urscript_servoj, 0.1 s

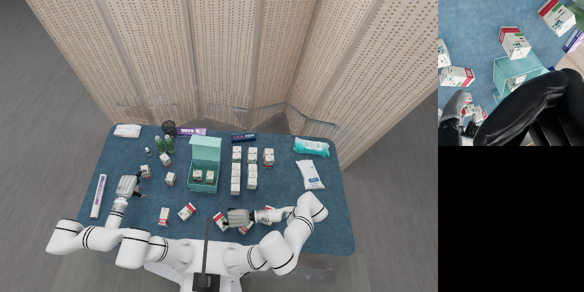R joints 44 -88 -9 -69 -144 69 -28, 210 -96 84, 13 18 -98, -37 92 12, 78, tips -24 80 136, -31 151 135, -30 88 80, -45 93 66, -61 88 57. L joints -4 -67 0 -97 89 86 2, 314 353 213, 40 -58 -70, 90 11 42, 105, tips -1 57 145, 7 161 142, 18 90 83, 33 90 74, 51 91 69. Camera -86 -44 1317, 50 4 -86, 7 -100 0
servoj([0.7644, -1.5426, -0.1571, -1.2003, -2.5084, 1.2006, -0.4942]) # right
rq_move(61) # right
set_thumb([-0.024, 0.080, 0.136]) # right
set_index([-0.031, 0.151, 0.135]) # right
set_middle([-0.030, 0.088, 0.080]) # right
set_ring([-0.045, 0.093, 0.066]) # right
set_little([-0.061, 0.088, 0.057]) # right
servoj([-0.0721, -1.1670, 0.0033, -1.6843, 1.5528, 1.5062, 0.0388]) # left
rq_move(0) # left
set_thumb([-0.001, 0.057, 0.145]) # left
set_index([0.007, 0.161, 0.142]) # left
set_middle([0.018, 0.090, 0.083]) # left
set_ring([0.033, 0.090, 0.074]) # left
set_little([0.051, 0.091, 0.069]) # left

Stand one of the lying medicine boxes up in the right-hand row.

servoj([0.9307, -1.5571, -0.1745, -1.2786, -2.5642, 1.0536, -0.5080]) # right
rq_move(69) # right
